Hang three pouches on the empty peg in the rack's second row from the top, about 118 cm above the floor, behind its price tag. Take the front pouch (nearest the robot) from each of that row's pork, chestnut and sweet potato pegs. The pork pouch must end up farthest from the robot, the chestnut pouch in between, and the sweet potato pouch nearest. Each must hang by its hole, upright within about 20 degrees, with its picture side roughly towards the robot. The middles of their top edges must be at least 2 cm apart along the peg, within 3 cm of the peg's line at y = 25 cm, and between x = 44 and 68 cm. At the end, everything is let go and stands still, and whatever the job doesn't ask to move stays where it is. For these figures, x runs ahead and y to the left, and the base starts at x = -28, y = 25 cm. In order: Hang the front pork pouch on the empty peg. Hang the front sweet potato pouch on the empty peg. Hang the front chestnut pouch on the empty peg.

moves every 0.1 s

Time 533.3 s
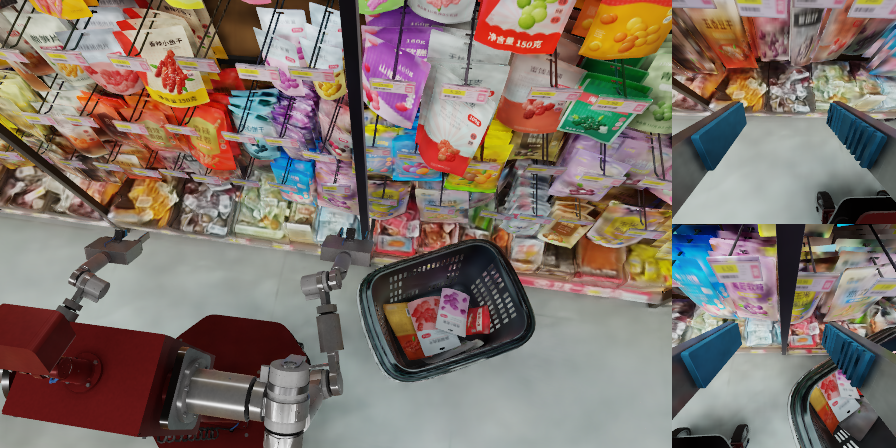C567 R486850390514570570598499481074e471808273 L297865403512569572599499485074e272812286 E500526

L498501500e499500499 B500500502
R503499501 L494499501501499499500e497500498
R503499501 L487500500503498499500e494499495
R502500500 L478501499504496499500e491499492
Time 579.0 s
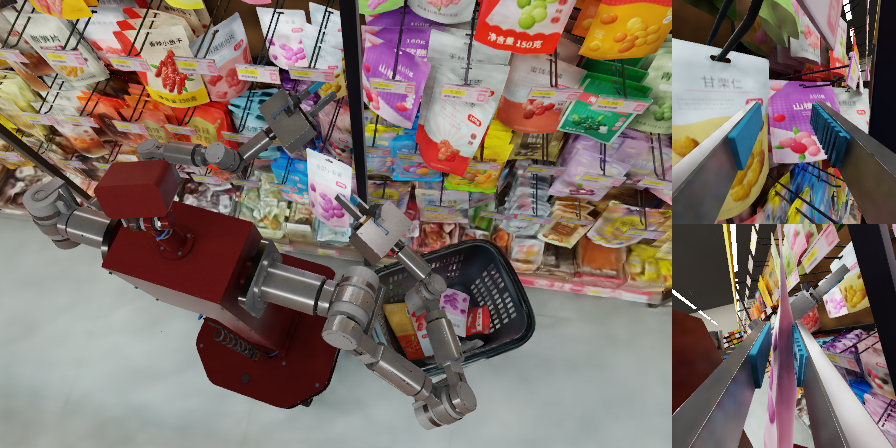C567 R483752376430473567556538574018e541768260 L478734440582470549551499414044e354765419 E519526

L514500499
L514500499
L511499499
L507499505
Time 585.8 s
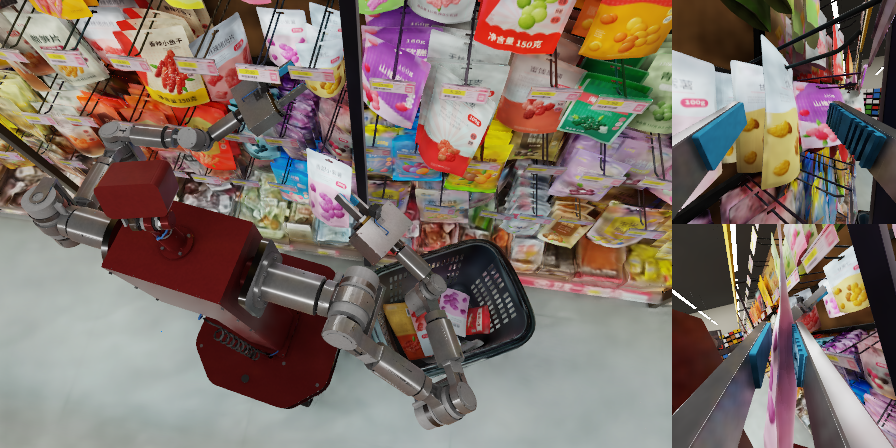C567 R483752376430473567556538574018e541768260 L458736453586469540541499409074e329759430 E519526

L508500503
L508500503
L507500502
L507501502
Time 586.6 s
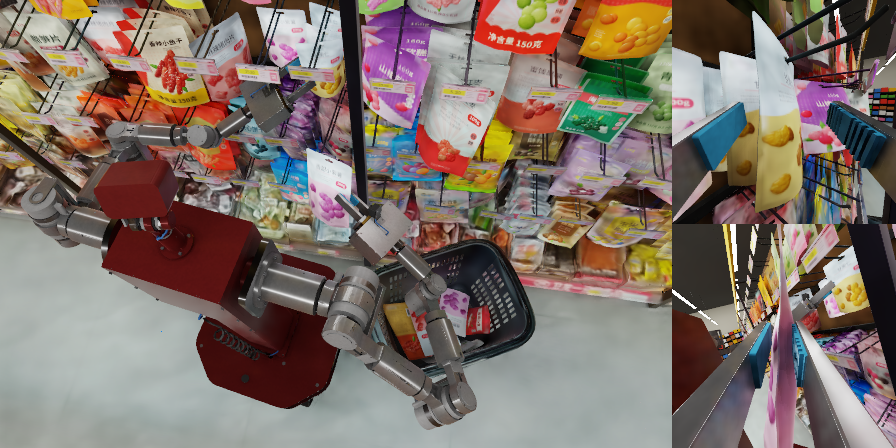C567 R483752376430473567556538574018e541768260 L464736455586469540541499409074e334758429 E519526

L502500501
L503500501
L504500501
L503500501
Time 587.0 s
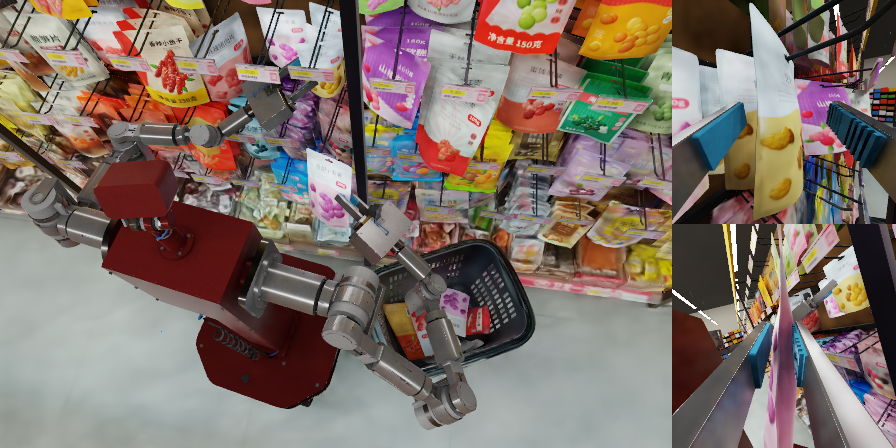C567 R483752376430473567556538574018e541768260 L465736456586469540541499409074e335758429 E519526

L503501501
L504501501
L504500501e504495501
L504500501e503494501
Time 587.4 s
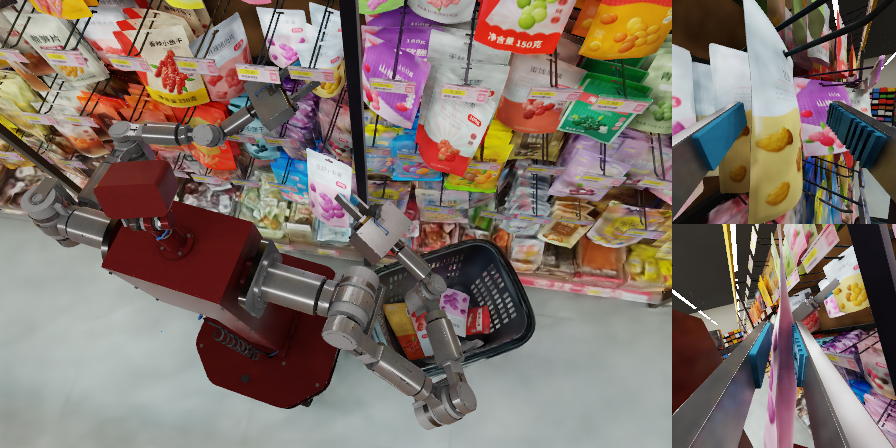C567 R483752376430473567556538574018e541768260 L467736456587469539541499409074e337757429 E519526

L504500501
L503500501
L503500501
L502500500
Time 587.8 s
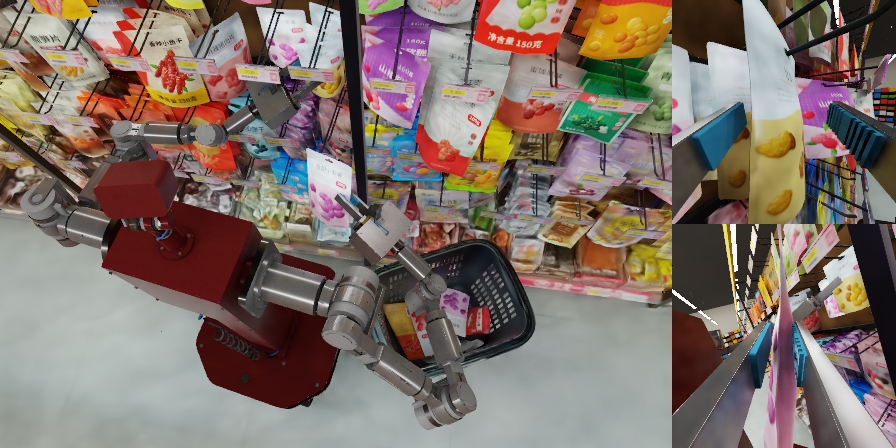C567 R483752376430473567556538574018e541768260 L468736457586469540541499409074e338757429 E519526

hold
hold
hold
L501501499501501500490
L501500499500502500490
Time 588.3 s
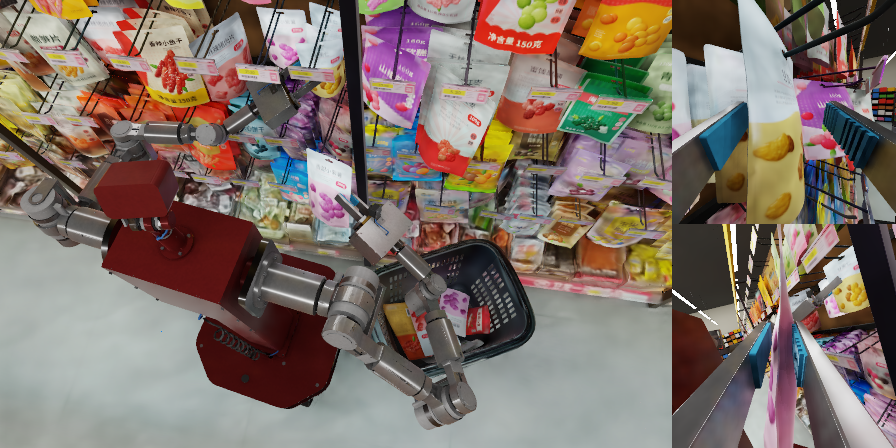C567 R483752376430473567556538574018e541768260 L468735457587468538540499408067e338757429 E519526

L500500499500502500480
L501500498500502500480
L501500497500502500480
L501500498500503500480
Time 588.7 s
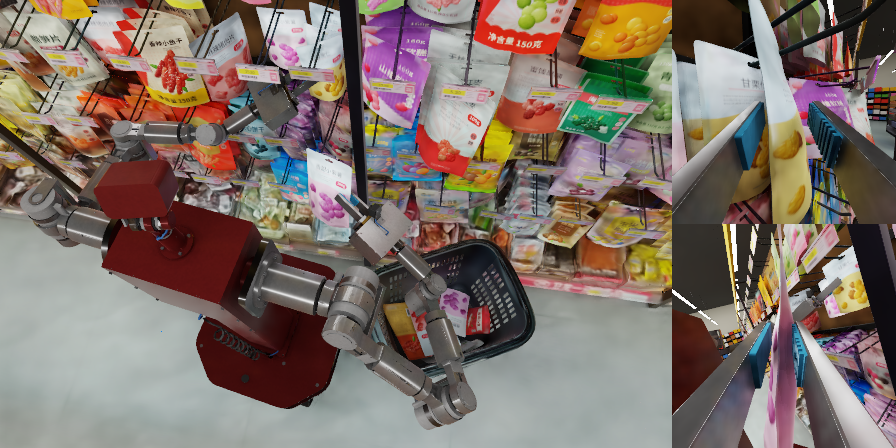C567 R483752376430473567556538574018e541768260 L469736455588469536538500407035e338757429 E519526

L501501498500503500480
L501501498500502500480
L501500498500502500483
Re496504498 L501500498500503500485
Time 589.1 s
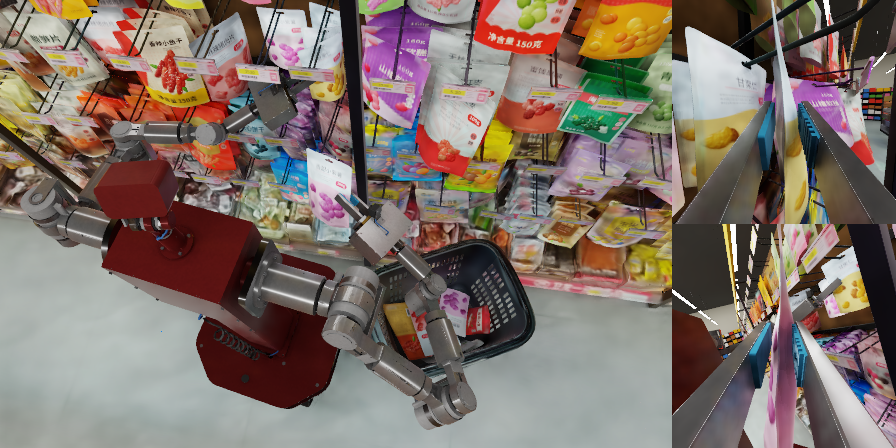C567 R482752376430473567556539574018e541768260 L469736454589469533535499406020e337757429 E519526

Re496504498 L501500499501502500486
L500501500501501500491
L498500494498502501491
L497499488497503501491
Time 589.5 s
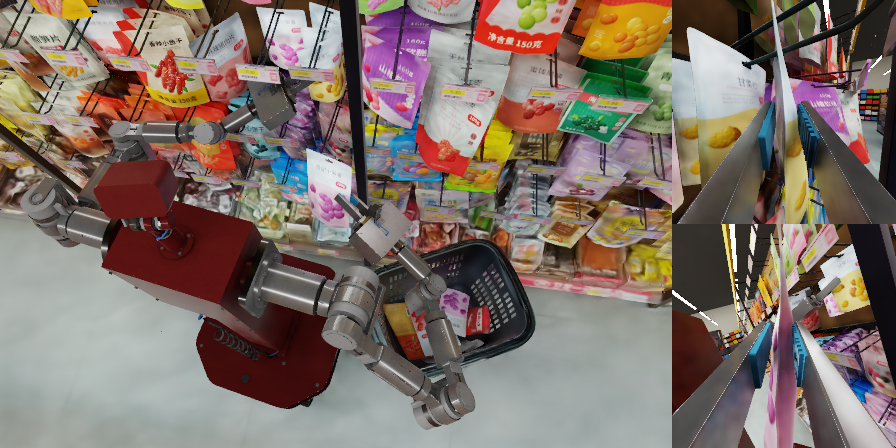C567 R482752376430473567555539573018e541769260 L468736453589469533533498406019e336757429 E519526

L497499487497503500490
L497500486497503500490
L498500490498503501490
L498499490497504501490
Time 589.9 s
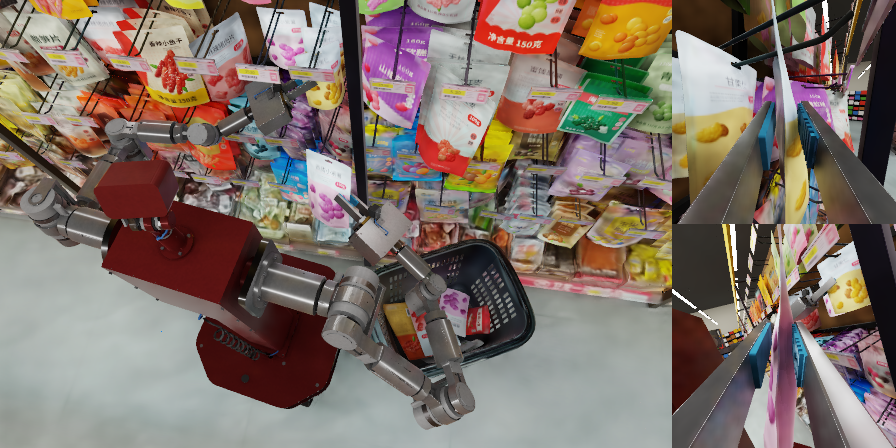C567 R482752376430474567556539574018e540769260 L467735448591471530530494405019e334755430 E519526

L497499487496504500490
L497499487496504500490
L497498487496505500490
L498499492498503500490
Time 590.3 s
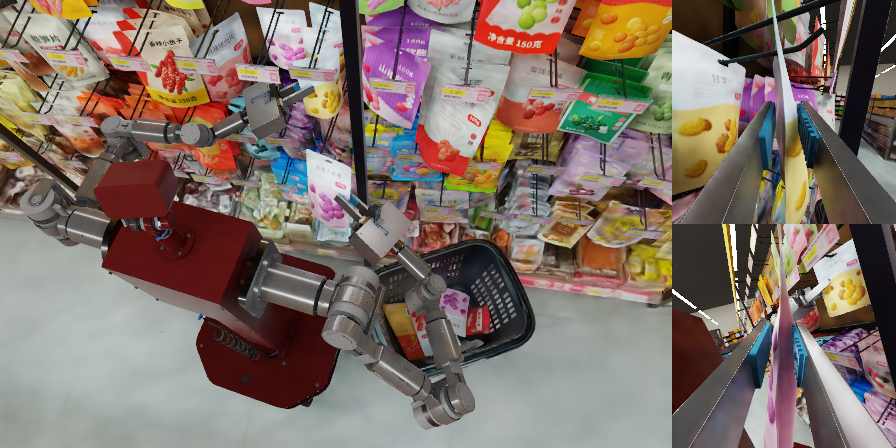C567 R482752376430474567556539574018e540769260 L466735443593473527525488404019e332754431 E519526

L498499492497503500490e496492503
Re496504498 L497498488495506500490e494491503
Re496504498 L496498487496506500490
L497498489496505500490
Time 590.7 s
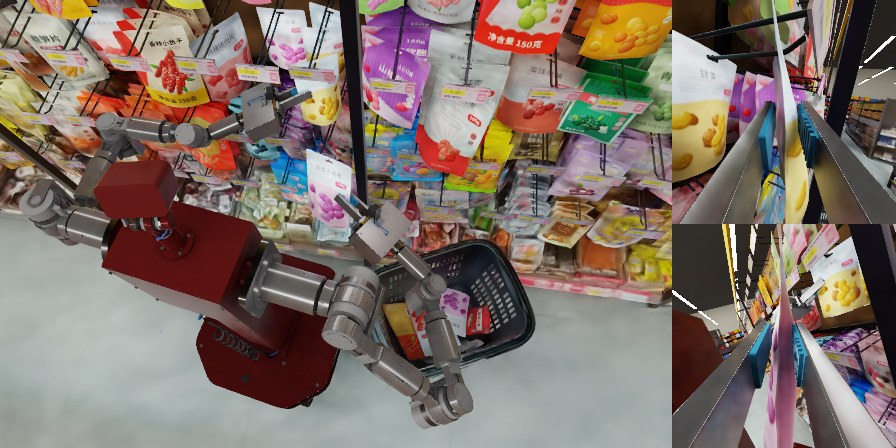C567 R482752376430473567555539573018e540770260 L465734438594475522518482403019e330751432 E519526

L497497489494507500490
L496495488493509499490
L497495490494508499490
L497494491494507499490e494496501
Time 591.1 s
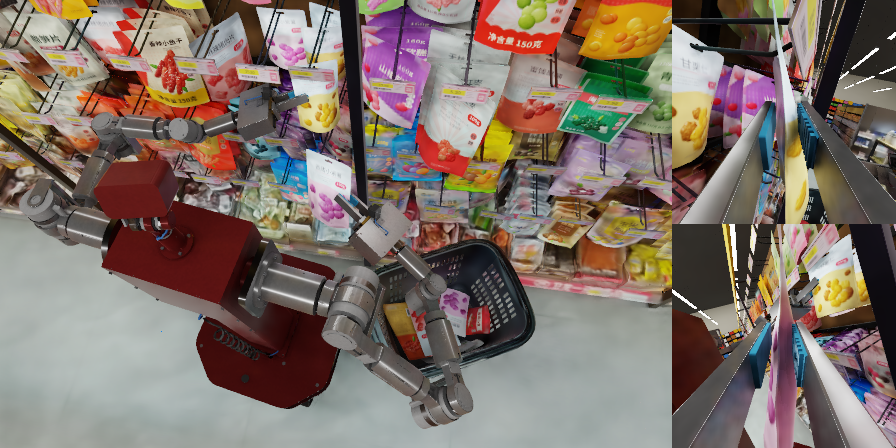C567 R482752376430474567556539574018e540770260 L464732434596476514507472404019e327751432 E519526

L496493489494507499490e494496501
L498495493498505500490
L498495493499504499490
L497493490498504499490
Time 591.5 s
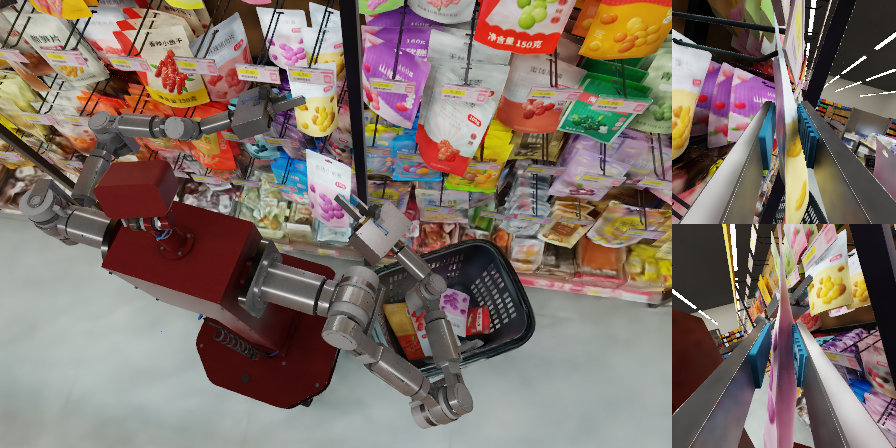C567 R482752376430474567556539574018e540770260 L463730430597475509500467405019e326751432 E519526

L498498490498504499490
L498503490499503499490
Re496504498 L498508492e498504499
Re495504498 L498511494e498505499
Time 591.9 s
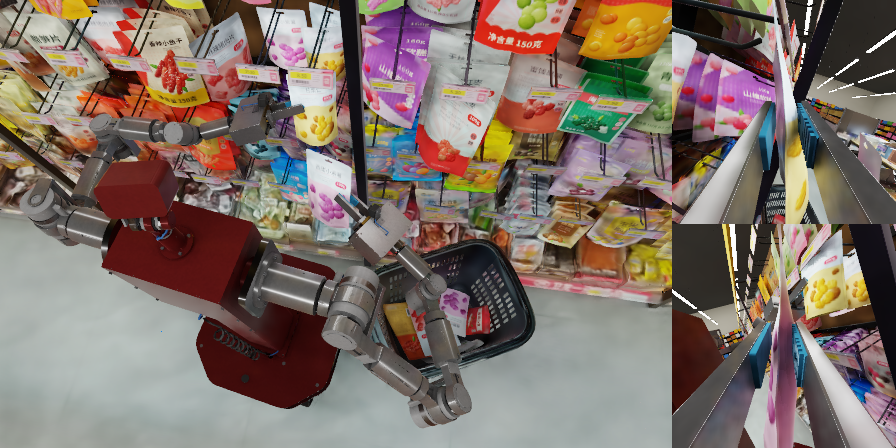C567 R482752376430474567555539574018e539771260 L462732425597475505496466406019e325753432 E519526

L498512495
L499508497
L496508498
L492509498
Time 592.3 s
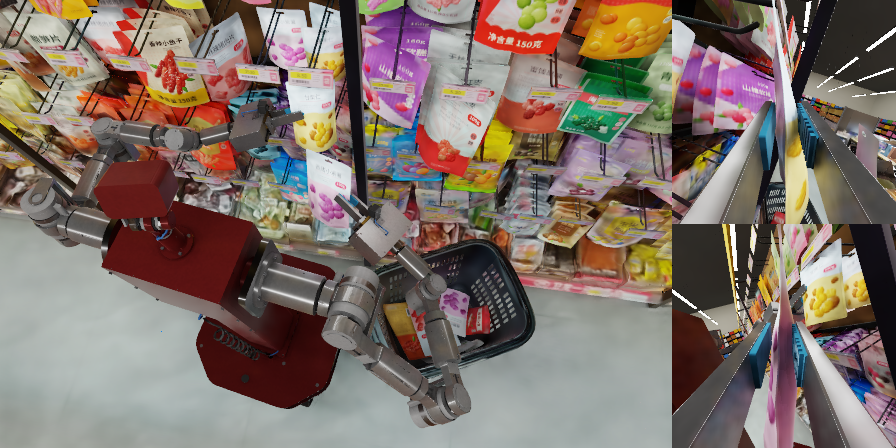C567 R482752376430474567556539574018e539771260 L461736424597475505496466406019e324756431 E519526

L491510499
L490510499
L490510498
L491510498
